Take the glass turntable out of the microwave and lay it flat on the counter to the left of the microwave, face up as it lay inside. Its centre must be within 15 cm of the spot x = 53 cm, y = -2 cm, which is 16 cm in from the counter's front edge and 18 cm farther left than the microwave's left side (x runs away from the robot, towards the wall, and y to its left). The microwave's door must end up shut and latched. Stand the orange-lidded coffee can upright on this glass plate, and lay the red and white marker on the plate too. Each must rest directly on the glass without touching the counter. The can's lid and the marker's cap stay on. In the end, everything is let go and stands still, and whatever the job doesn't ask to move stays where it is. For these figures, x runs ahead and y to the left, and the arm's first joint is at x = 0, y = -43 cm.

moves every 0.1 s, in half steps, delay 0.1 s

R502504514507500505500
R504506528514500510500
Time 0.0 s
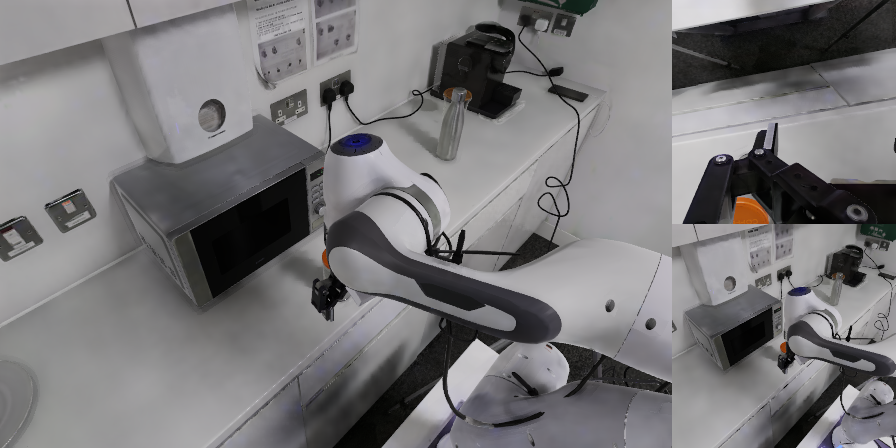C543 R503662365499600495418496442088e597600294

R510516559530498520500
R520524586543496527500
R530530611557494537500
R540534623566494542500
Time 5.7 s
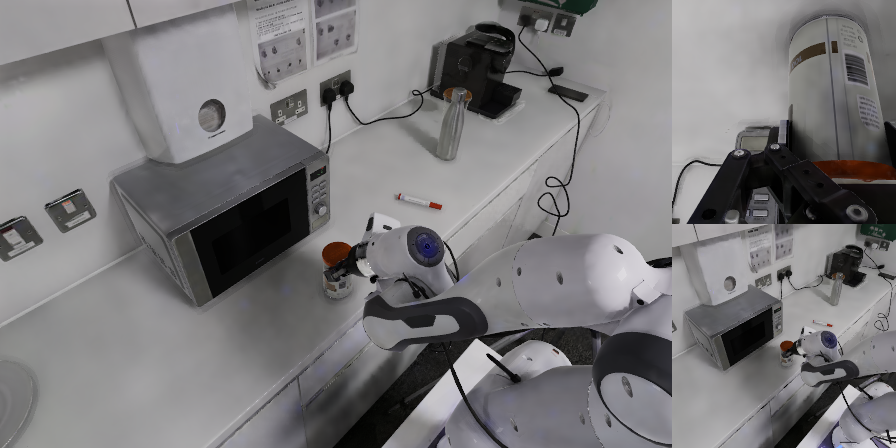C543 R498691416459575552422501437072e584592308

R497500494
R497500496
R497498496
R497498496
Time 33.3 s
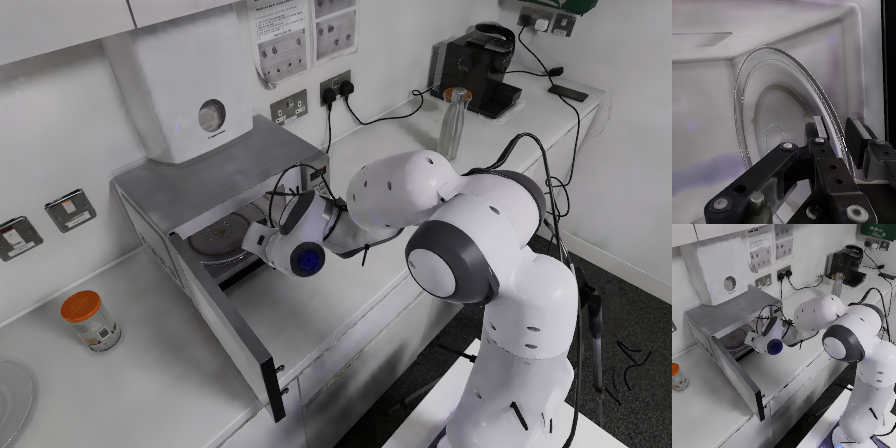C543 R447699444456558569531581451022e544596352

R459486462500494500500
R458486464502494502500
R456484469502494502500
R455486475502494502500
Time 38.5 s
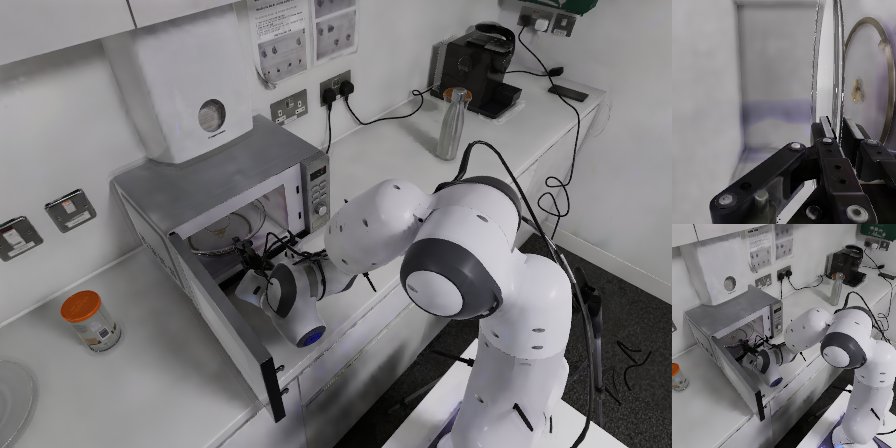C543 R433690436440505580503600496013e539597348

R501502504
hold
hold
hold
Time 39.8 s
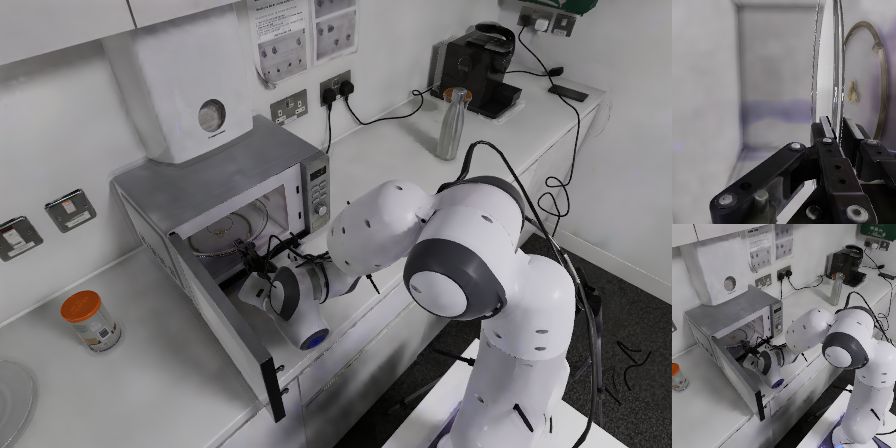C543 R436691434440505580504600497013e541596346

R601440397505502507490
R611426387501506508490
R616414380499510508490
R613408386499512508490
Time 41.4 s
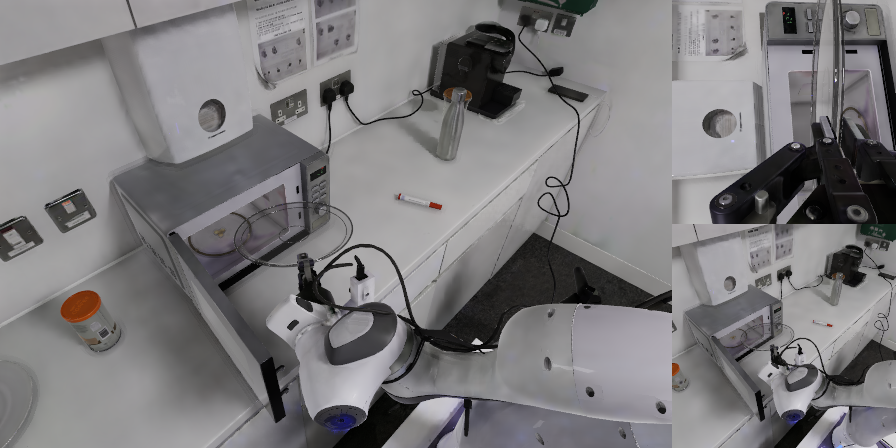C543 R480657393477518596506598483013e598599297

R443384410522476509490
R421384399520470509490
R406384394515466508490
R385384379509460507490
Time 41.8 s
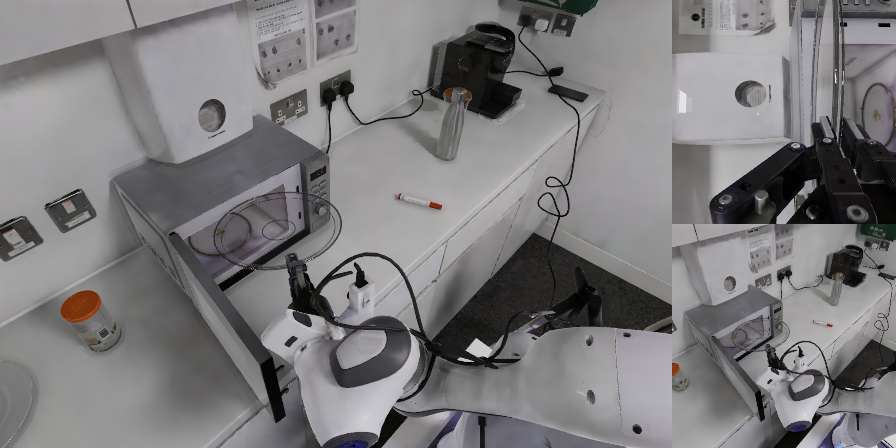C543 R475646382468509594504600492013e605604295

R367384366507454505490
R352390352505450505490
R345398343505448503490
R342420339502446502490e450458539
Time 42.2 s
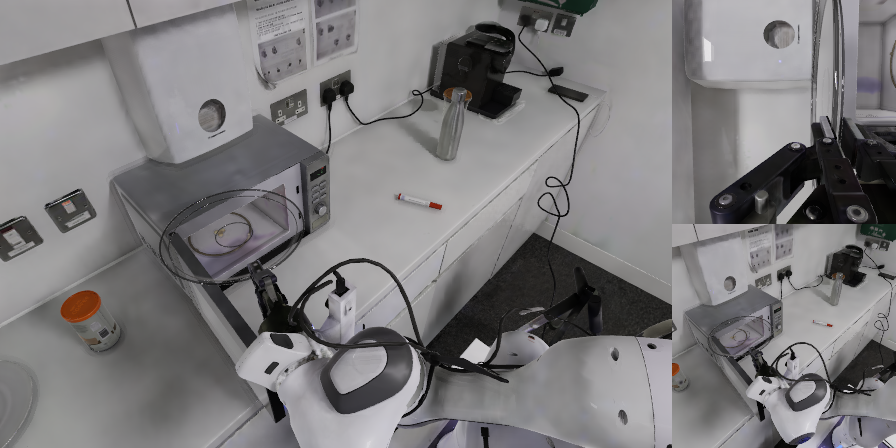C543 R461633365451503587503600497013e606604296

R342440339500446500490e436452545
R354472351496446499490
R366496364494450499490
R384530387490456502490
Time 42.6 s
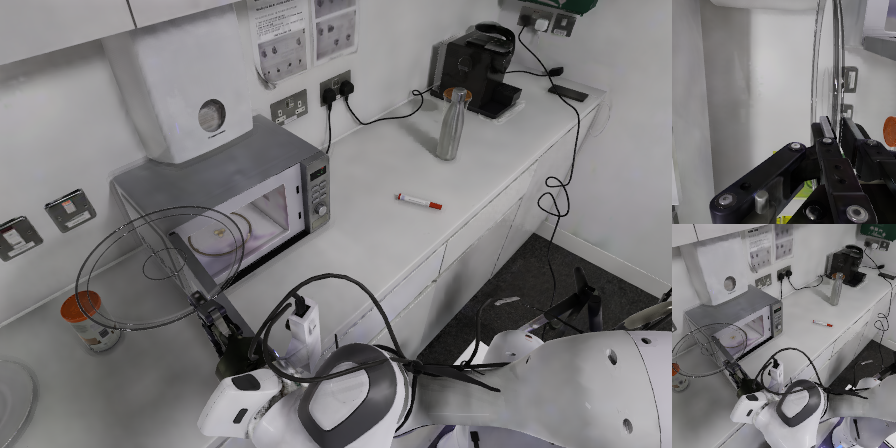C543 R443627345432502573504600502013e601600299

R402552407490464502490
R415588423490472504490
R423616436490478504490
R431644450491484506490
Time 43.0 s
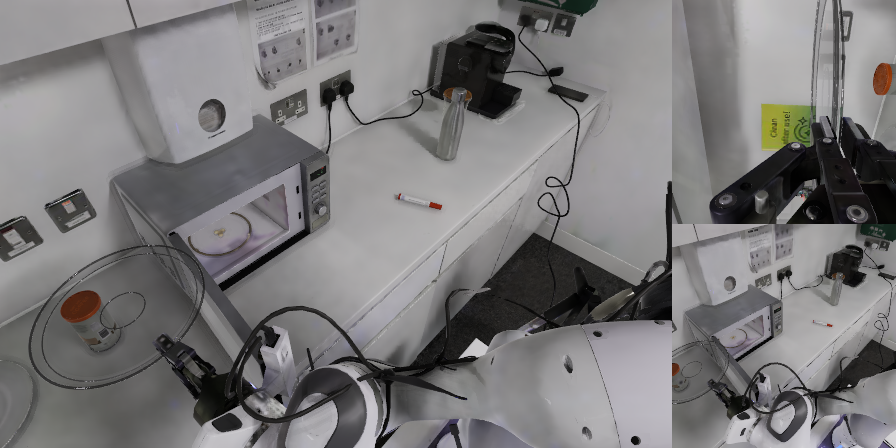C543 R433637333421503561506600503013e592595302

R440666465489488506490
R445682472489490506490
R447688476488492504490
R447684476488492504490
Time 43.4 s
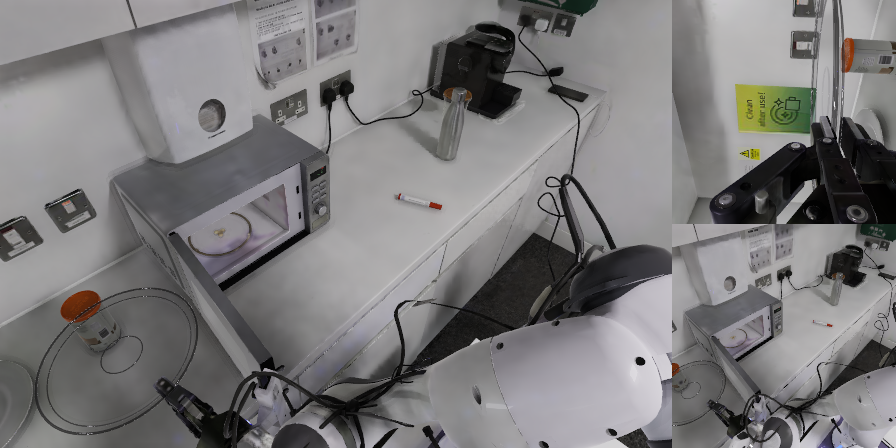C543 R428662329418502557505600504013e574591307

R447682476487492504490
R450660478487492504490
R452644481487494504490
R457610483487498504490
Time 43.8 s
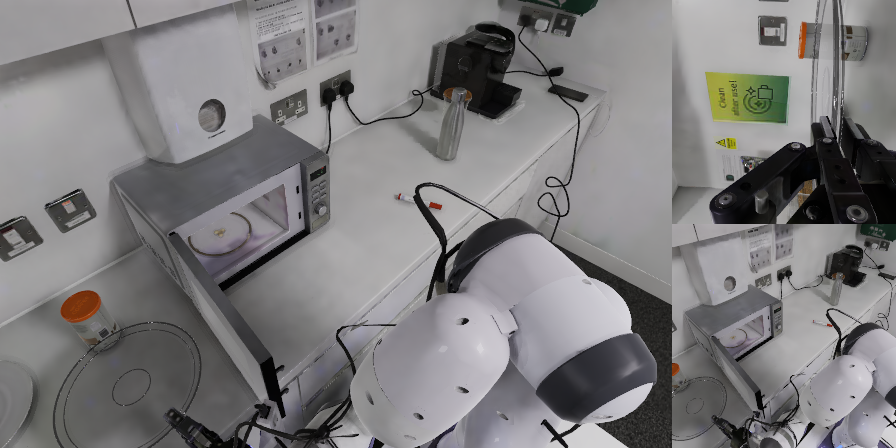C543 R424687327416502553505600504013e549591319

R461580484488500504490
R466544487488500504490
R472518488491500506490
R478500487493500505490
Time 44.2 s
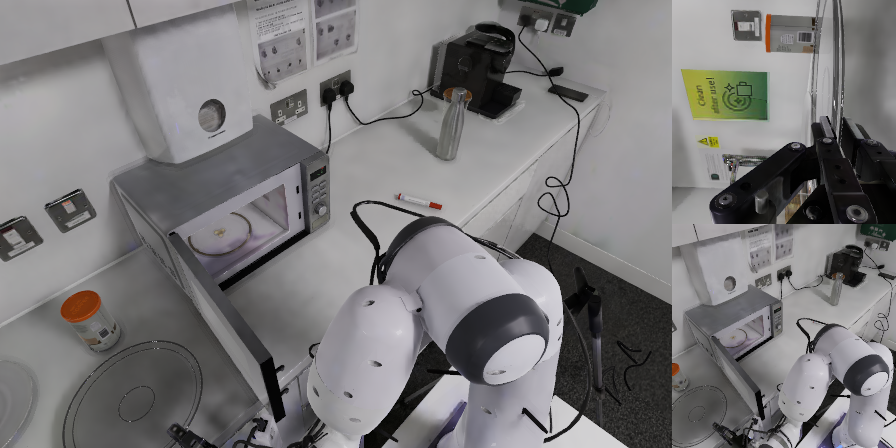C543 R422700327415504553506600502013e533596328

R482492489495498507490
R484490488495498507490
R486492488495498507490
R488494490495500505490
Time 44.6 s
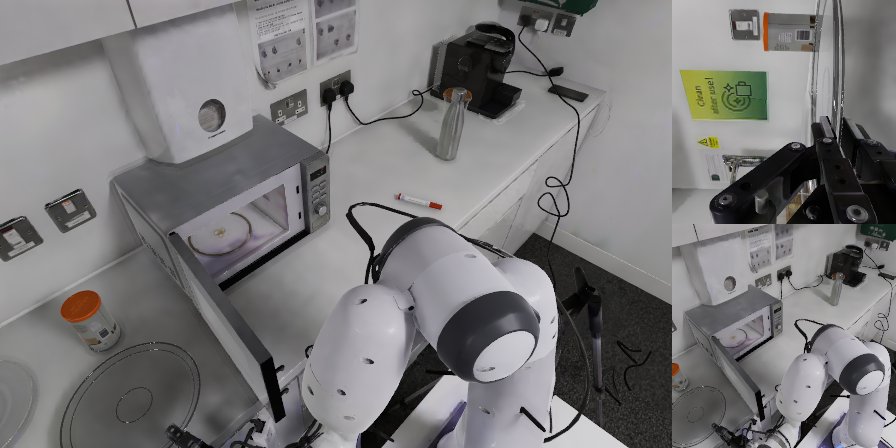C543 R420701326415504553505600501013e531597329

R491498493
R495502497
R500504500
R503504504
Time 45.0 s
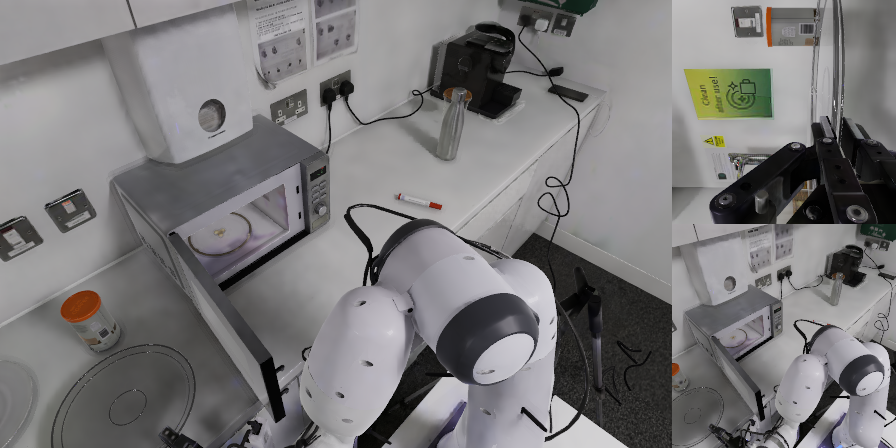C543 R419700325415503552503600499013e530598328

R503504504
hold
hold
hold
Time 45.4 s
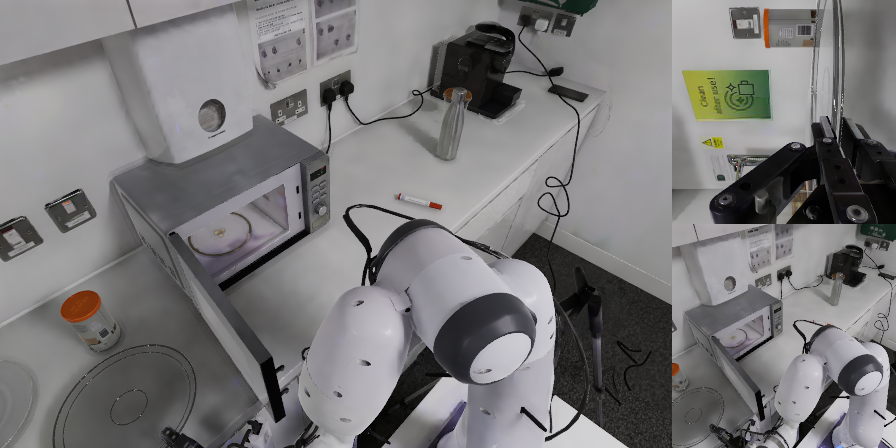C543 R419700325415504553503600498013e530598329

hold
R500510500
R500522500500500498490
R500530500497500494490
R498534500497498492490
R496530499492498485490
R494526499486498478490
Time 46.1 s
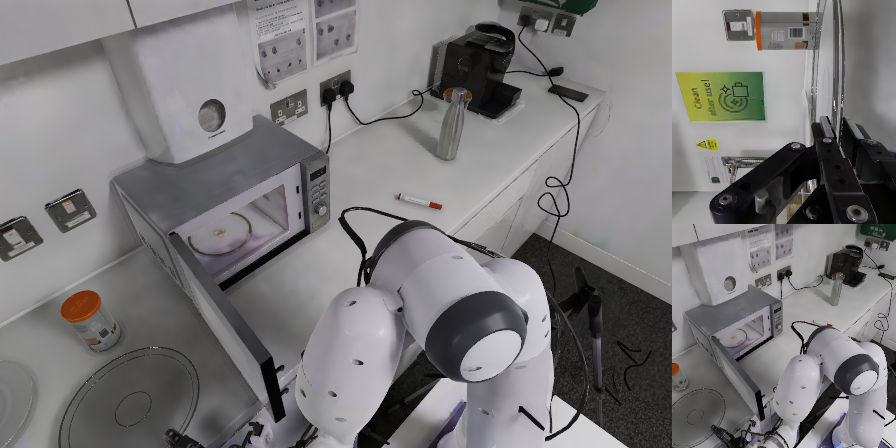C543 R420703325415505553505600498013e528599329

R493520497481498471490
R496514503480498465490
R504514501477498459514
R512516498477498457512
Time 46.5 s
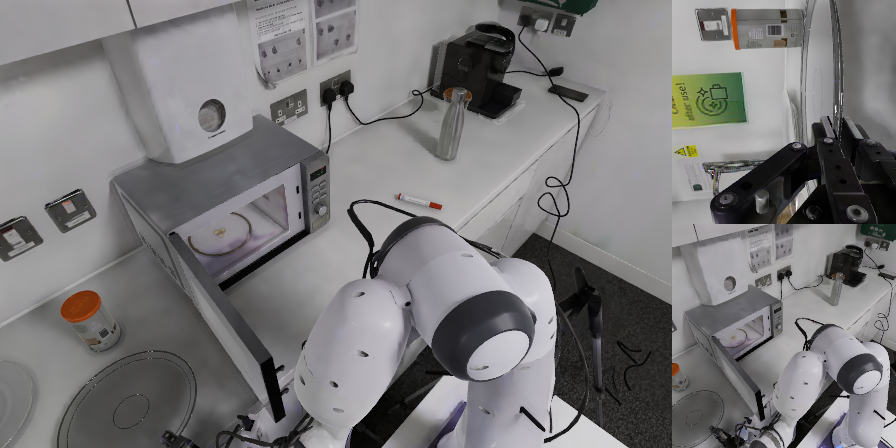C543 R417706325417518552515598489012e531597329

R521518495477498457515
R527522490479496457507
R532522485479496459500
R533522480479494461500
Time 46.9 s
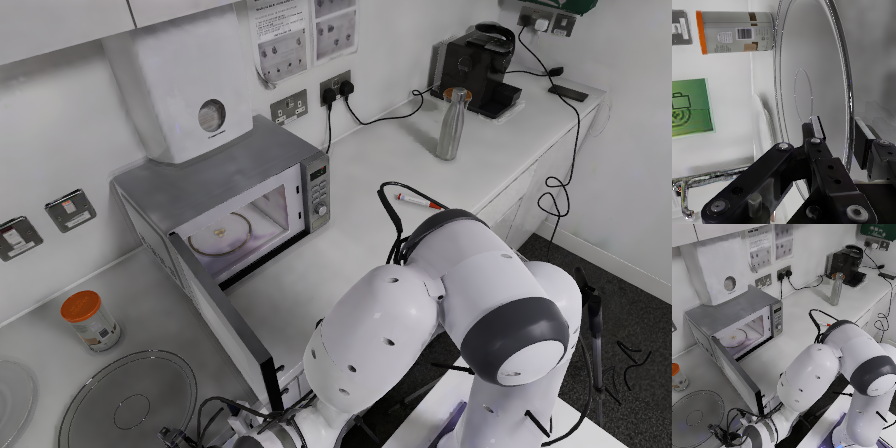C543 R418707326422537550531593479026e538594327

R541516475483494468500
R548512470486494478500
R557506466492494485500
R569504464494494489500
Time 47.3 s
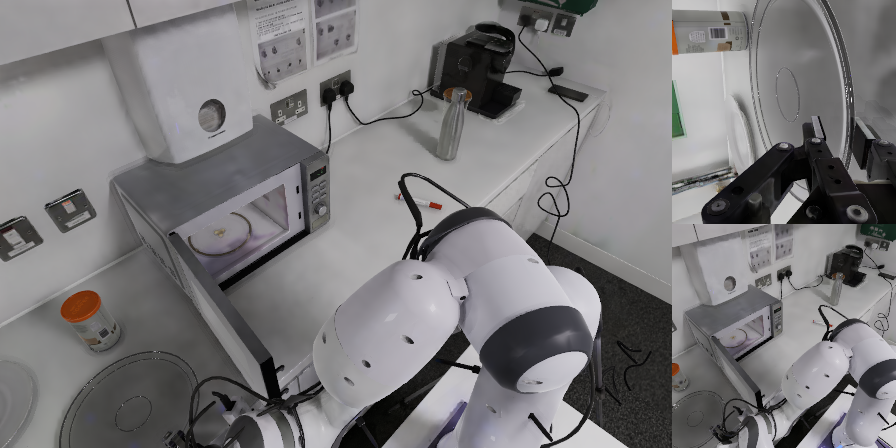C543 R421707323426549547541587473026e543592325

R572498472496506490500
R570492481497516492500
R574474492495538497500
R577462502496556499500
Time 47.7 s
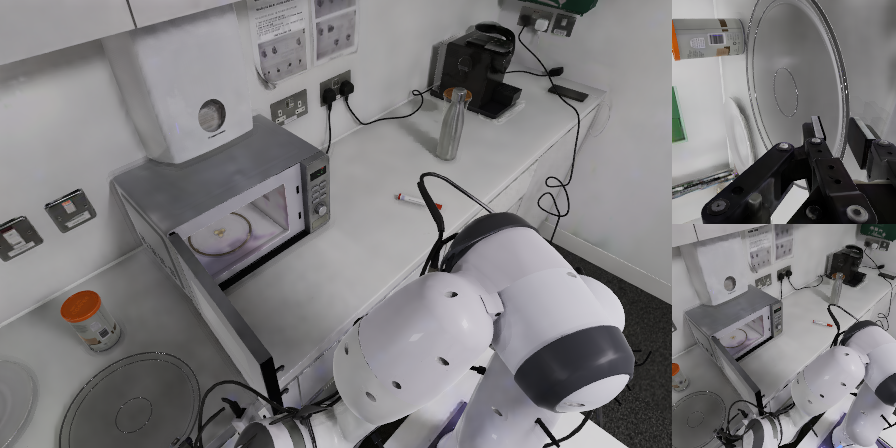C543 R427704320430550550539586468026e550591319

R584434517493570495491
R583410525491576493491
R573380539488576488486
R565362548483574484493
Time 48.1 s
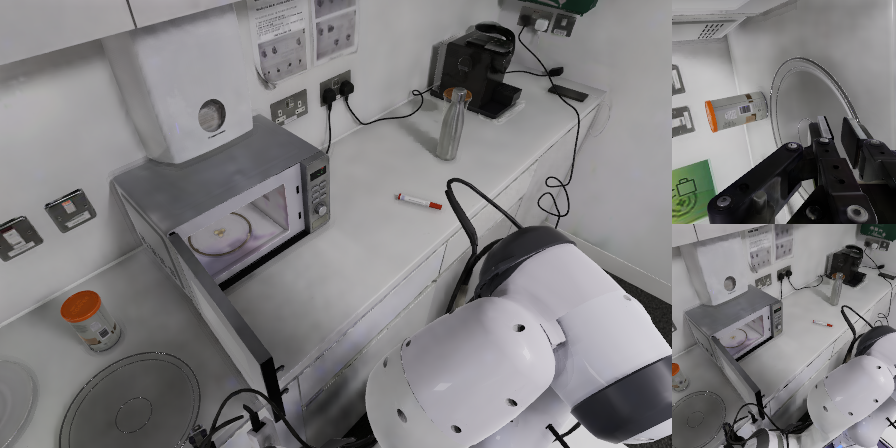C543 R438691323453550572522586454016e558590313

R552368548481564483489
R542380548479558481495
R531410540481546483493
R522434533481538483500
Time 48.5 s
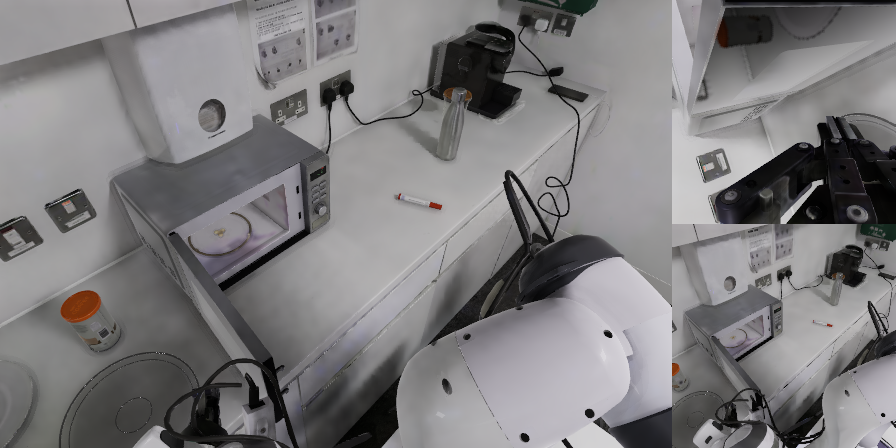C543 R447667331483555582506583445004e566590309

R510464525483528484500
R501484520483520484500
R492508511484510486500
R485524507486502488500
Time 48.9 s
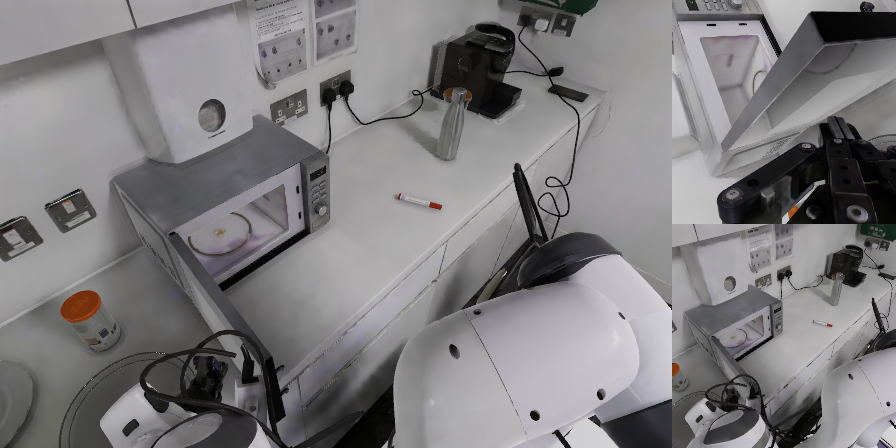C543 R452656334499558582498582442001e565590310

R483532505486498490498
R484532503488498490498
R487532504489498492498
R485530505491496491498
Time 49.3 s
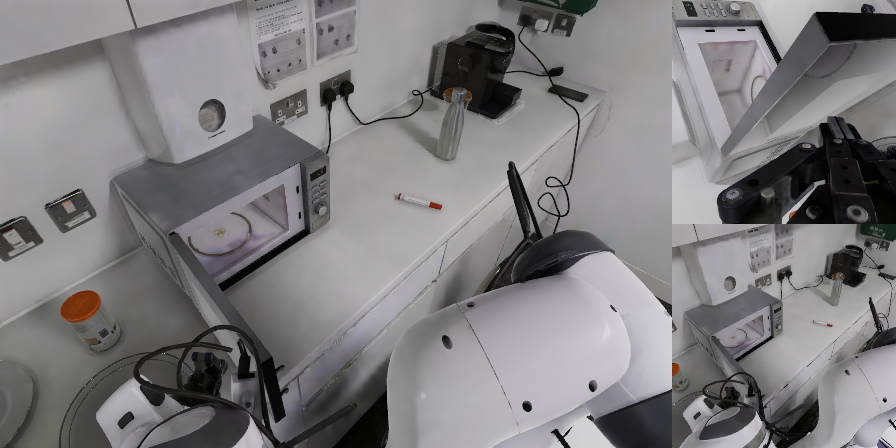C543 R452655335501559581498581441001e564590310

R485526505491496493498
R484520501493496495498
R488512498
R491504495
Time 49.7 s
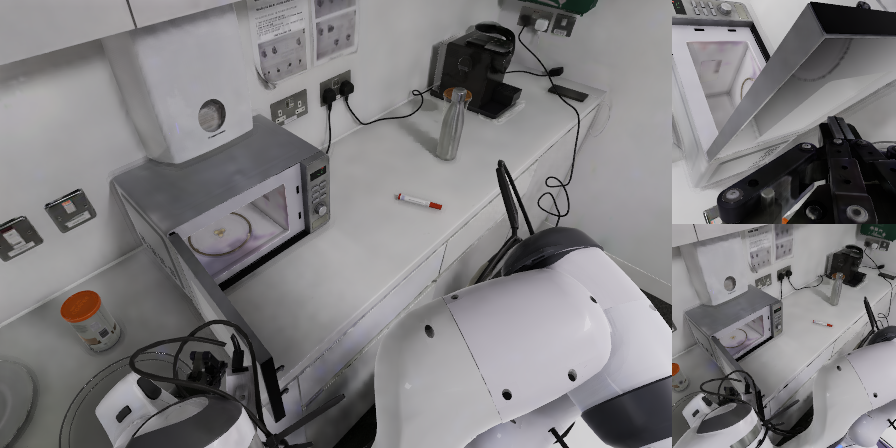C543 R451659336503562578501578438001e561590312

R497500494
R501496496
R504496499
R504496501
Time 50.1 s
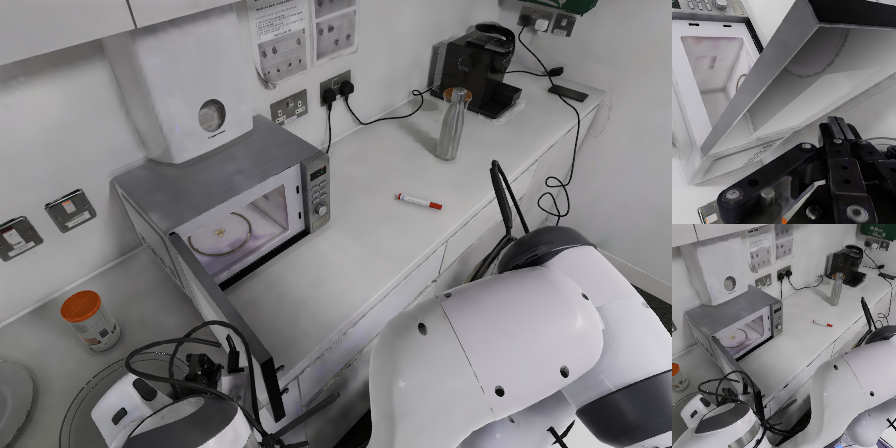C543 R449659335502563578502578437001e560590312

R505496503
R505496503
R505496503
R505498503
R505498503
R505500503
R502502502
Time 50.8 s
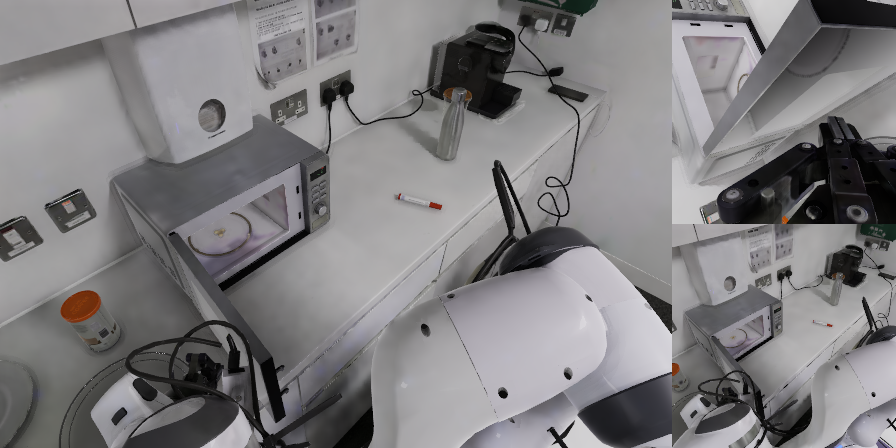C543 R449659335502563578502578437001e561590312

R502504502
R502504502
R502504502
hold
hold
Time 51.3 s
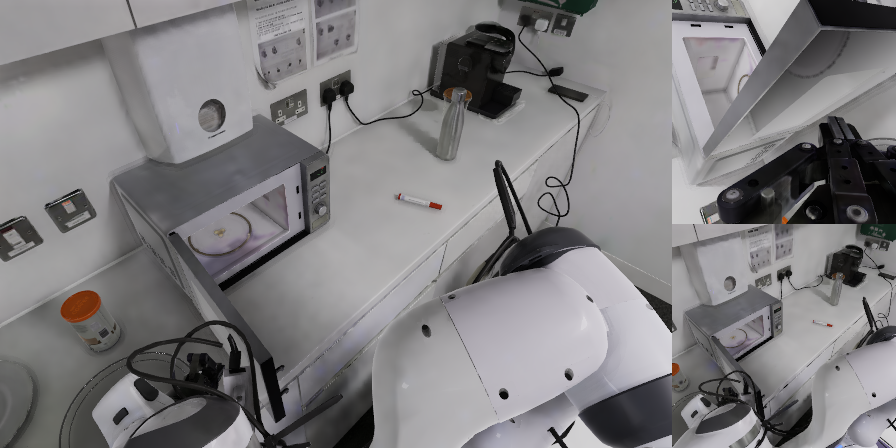C543 R450659335502563578502578437001e561590312

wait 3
R514500510500502502498
R527500518
R543502527500506502498
R551500530
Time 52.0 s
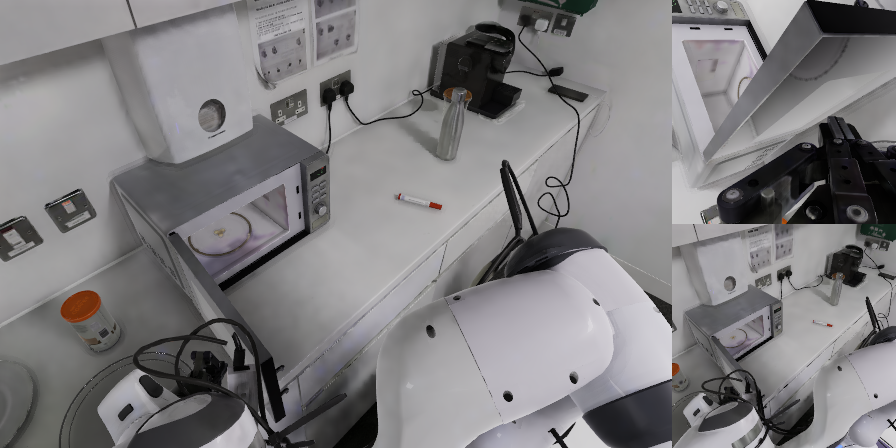C543 R451659336502563578501578437001e562590311

R556498531500504500498
R556498531500504500498
R558498535500508502498
R559498537498512502498
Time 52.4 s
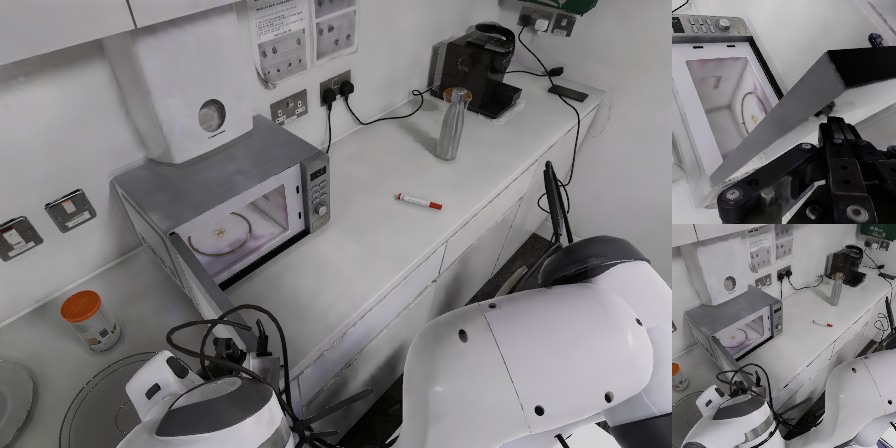C543 R458660342505563577497577437001e570590308

R577500561499526504498
R592502580497536507498
R605504611496544513498
R615504631495550519498
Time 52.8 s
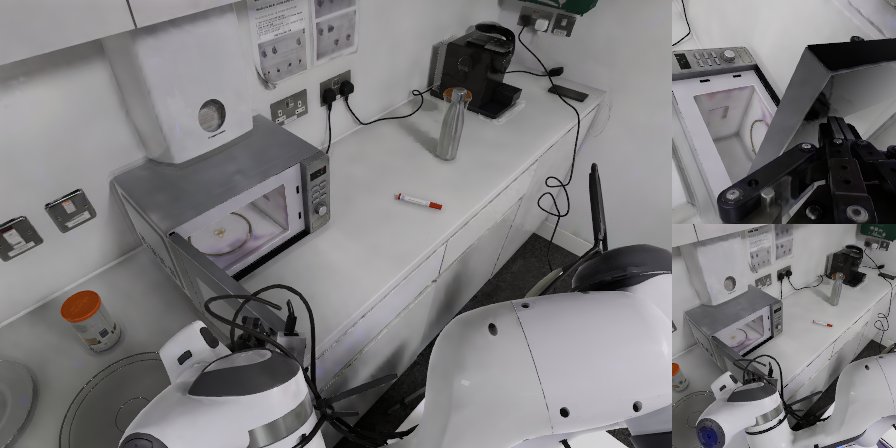C543 R468659351513565575487576436001e576591305

R609506648496550527498
R600508656497548533498
R585512660498544539498
R573512664501542542498
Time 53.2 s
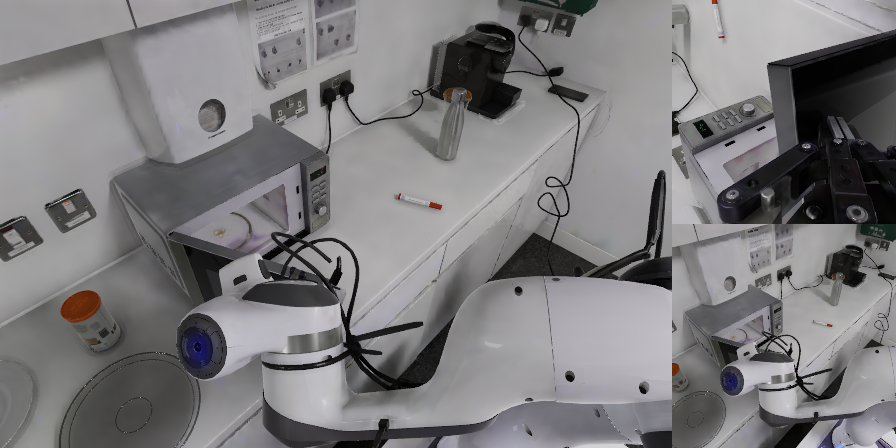C543 R483660374522570568463571440001e583593303

R554514668503538546498
R538512674507534545498
R520512663509530543498
R509514653508528539498
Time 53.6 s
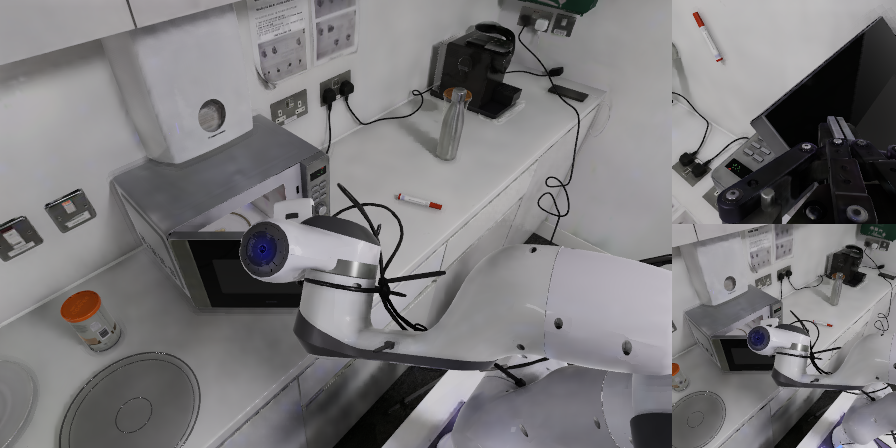C543 R491660400516575564436557449001e585594302

R495516629506524536498
R482520614503520534498
R469520619501518542498
R458520628500518553498
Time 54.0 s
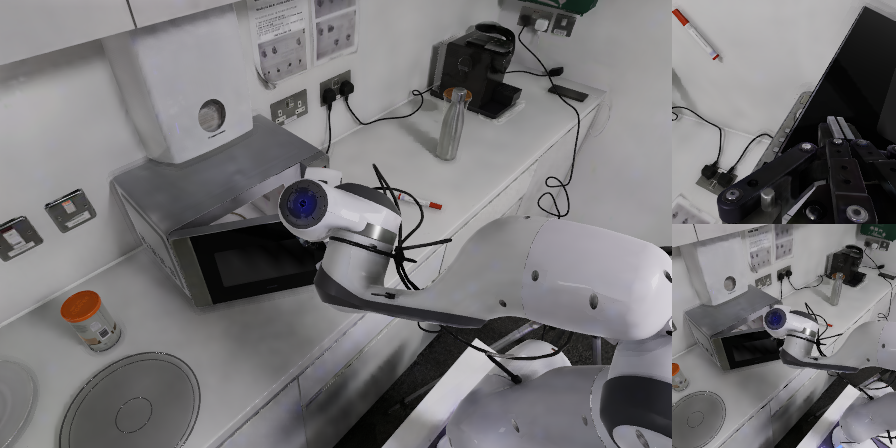C543 R492660419506576565419542458001e581592305

R453518635499518557498e436478581
R449520638499518557498
R450522619496516547498
R448526602495514541498
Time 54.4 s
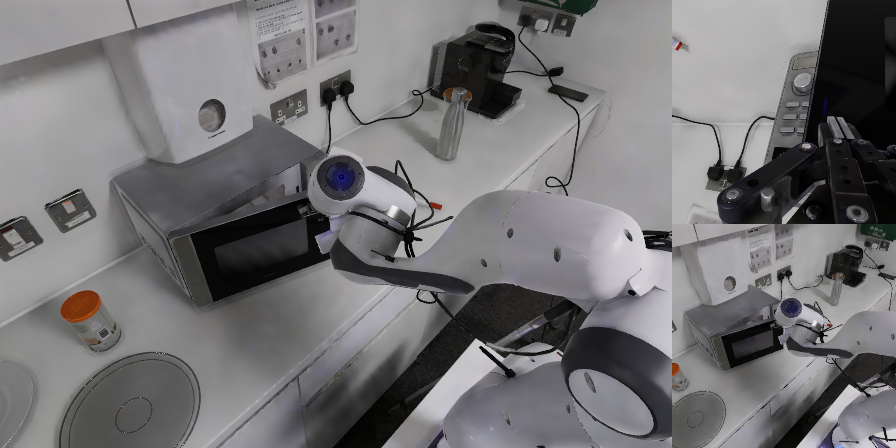C543 R489660435489574566409519463001e577590310

R446526582494510525498
R448526567494508513498
R447524559495506505498
R445524558494504501498
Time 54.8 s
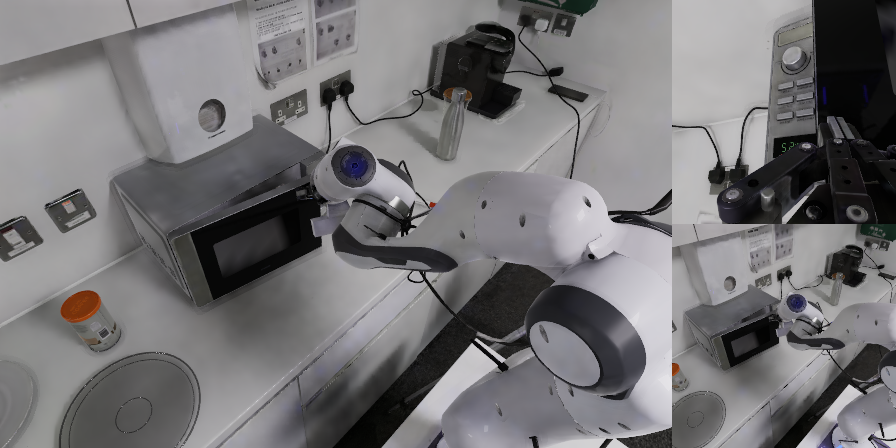C543 R484660447478571567405501468001e571588320

R445524558494504499498
R445526558493502497498
R444528556493502497498
R444530556495502495498
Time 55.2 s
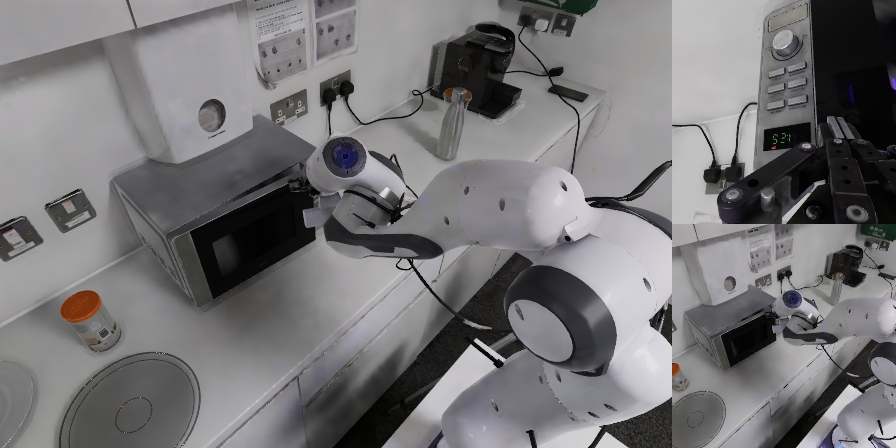C543 R480659452477571567405499468001e567588325

R449530549495502495498
R454530544495502495498
R460530539495502495498
R463530532495502495498
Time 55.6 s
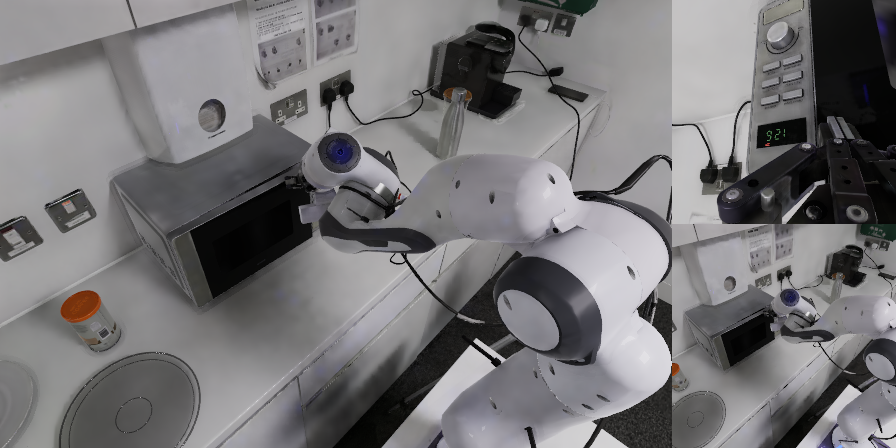C543 R478659455477571567405499468001e566588328

R466530530495502495498
R470530525495502495498
R472530525495502495498
R471530523495502495498
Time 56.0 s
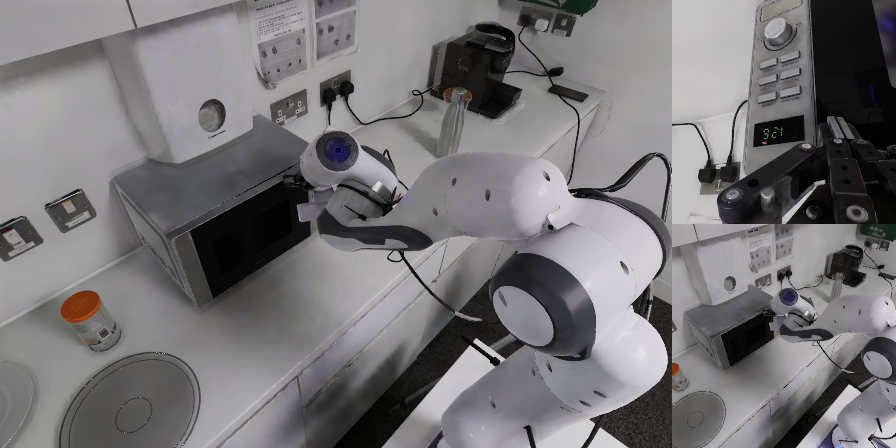C543 R477659456477571567405499468001e565588329

R473530521495502495498
R478528516495502495498
R500500500500500500498
hold
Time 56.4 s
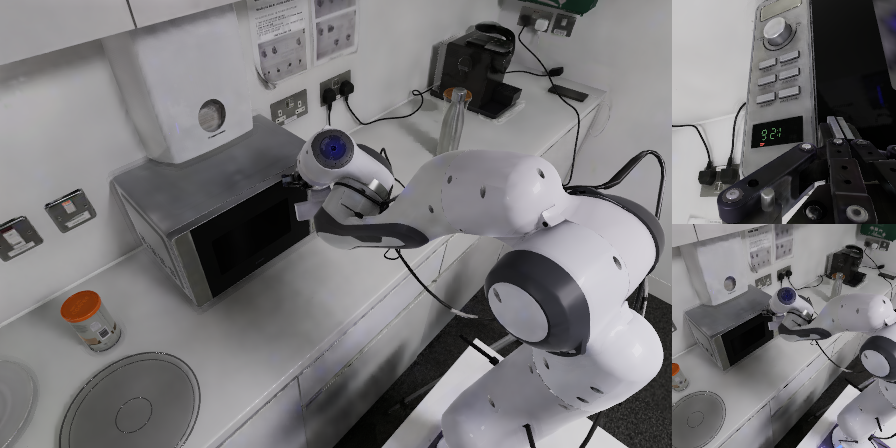C543 R476660457478571566405500469001e564588330

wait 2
R516494483
R533488466
R553484455
R572482444
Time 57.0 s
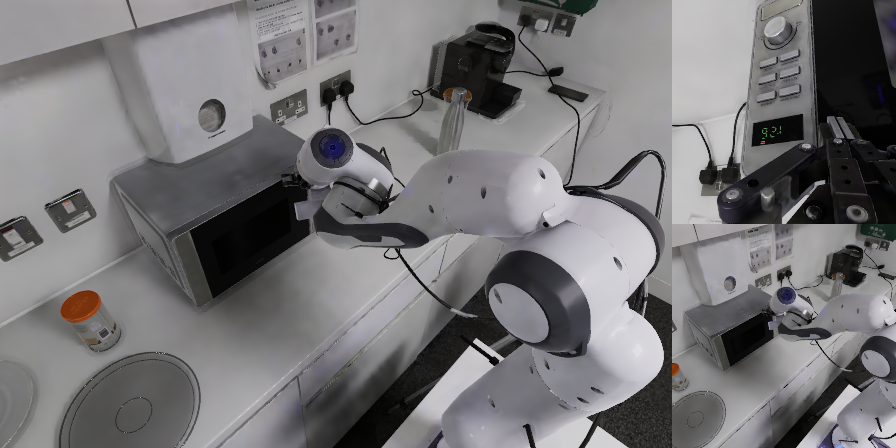C543 R476659457478571567405500469001e565588329

R584490446489494494514
R585500452478488487508
R601504472458478476526
R612506490445470470518
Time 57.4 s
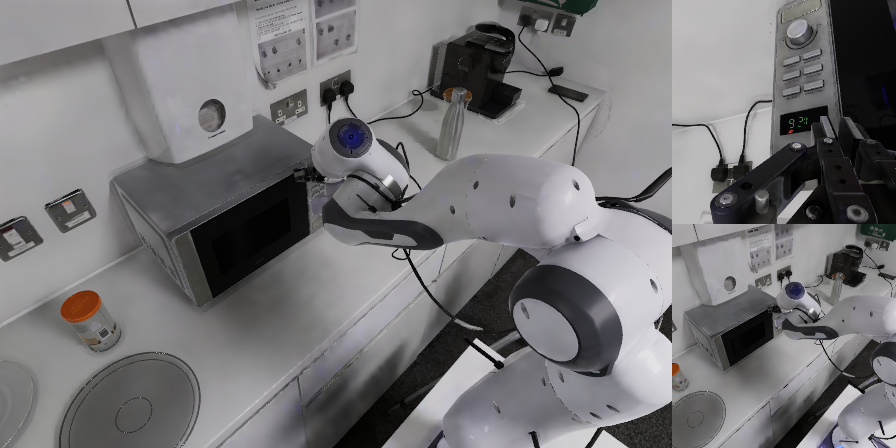C543 R486655455479574563405500469013e570588325

R622508513436464468535
R621510533434462468526
R616524552449456472520
R609540570464450477512
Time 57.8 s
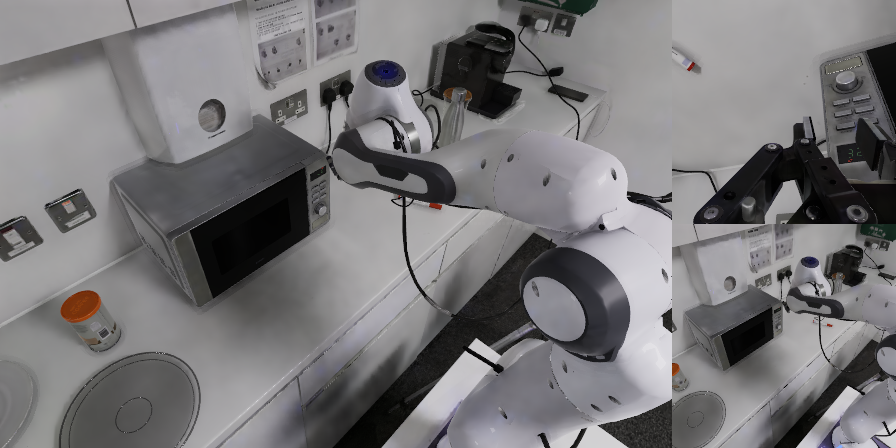C543 R504654456484590540409503458039e574588327

R615560587479444481500
R627574593485440484500
R635578594488440486500
R634580592488442488500
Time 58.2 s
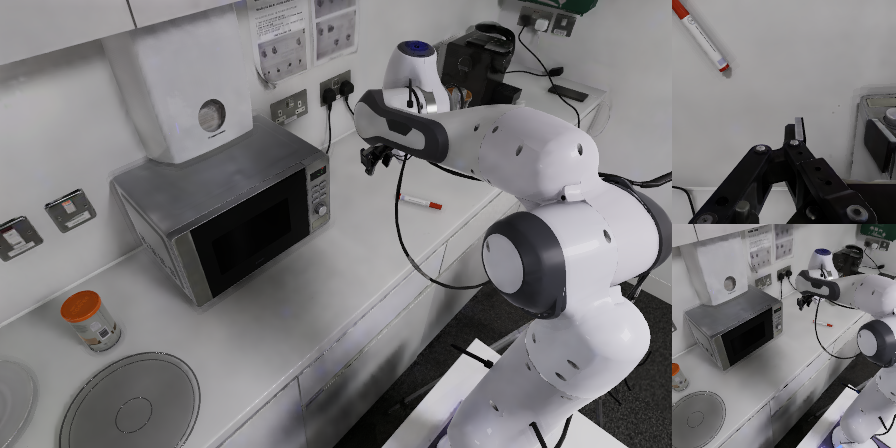C543 R525660470487596524425506435051e567590341

R624580587486448488500
R611580583486452486500
R601590583481456483500
R595600584477460481500
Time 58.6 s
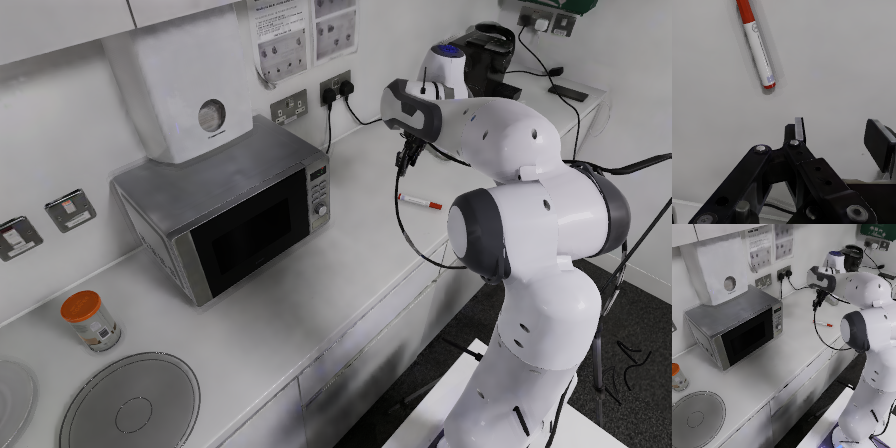C543 R545671483489598516443507418051e561594354

R583598576477464483500
R572590569477468483500
R551570553482474489500
R533548539485480492500
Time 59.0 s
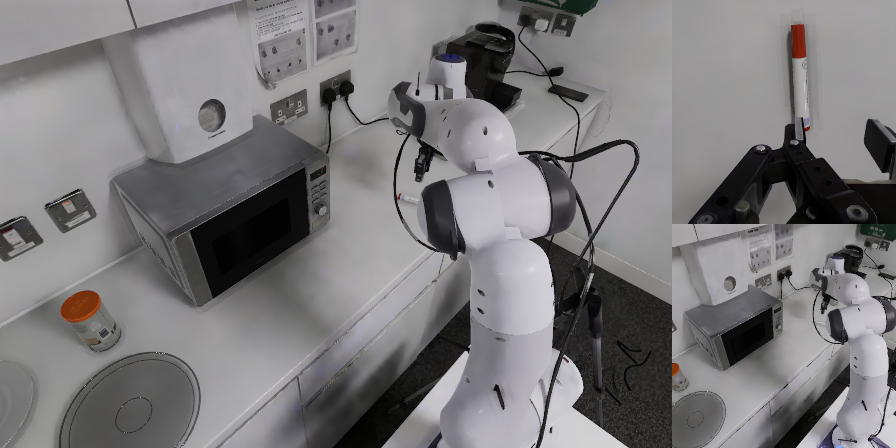C543 R559685493497600505457503410051e555603371

R516524522489486498500
R503506508494492501500
R498498498497494505500
R496494490497496505500
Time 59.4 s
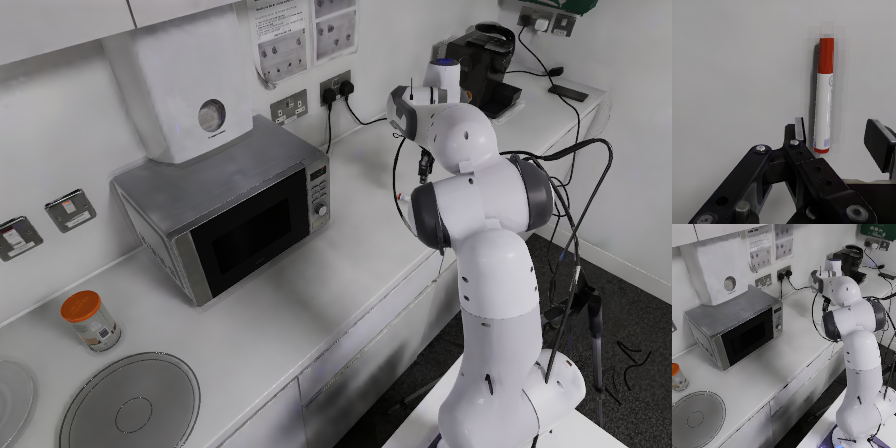C543 R563690498501600501462502408051e554610379

R498496488495496507500
R498498486495496507500
R498500490497496505500
R499502492
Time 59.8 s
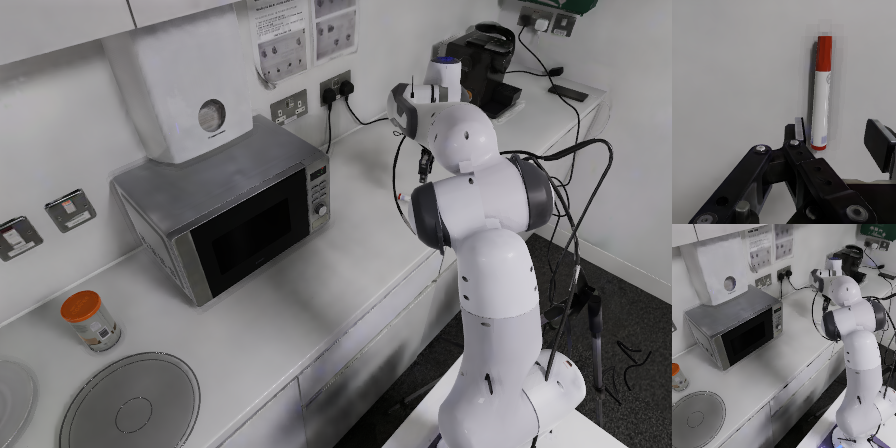C543 R562689498500600500463500407051e554610380

R497502494
R497500494
R497500496
hold
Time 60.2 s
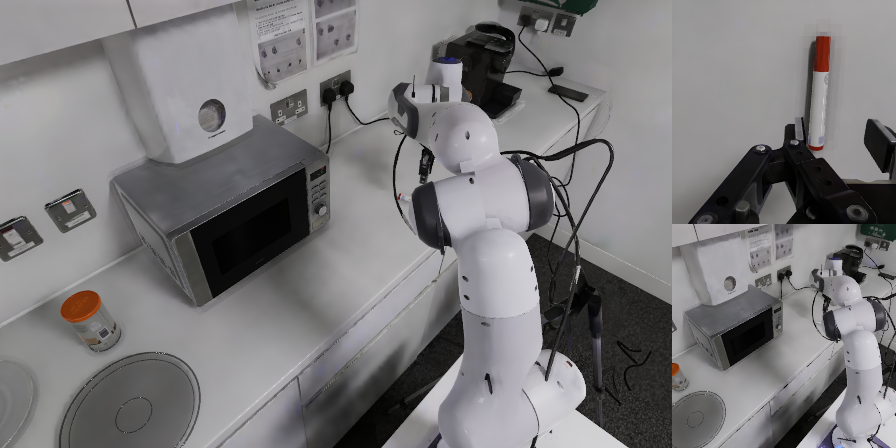C543 R562689498499600500464499407051e554610380

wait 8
R499518496
R500536498
R498568498
R497592505
